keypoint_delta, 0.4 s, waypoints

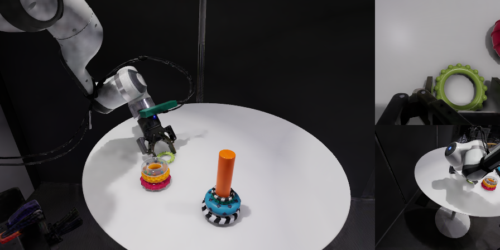R -78 531 713, 44 77 -47, -72 -1 -69, 77. Camera 542, 0 49 87, 100 0 0

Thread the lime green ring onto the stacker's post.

R499500501468499467537499532
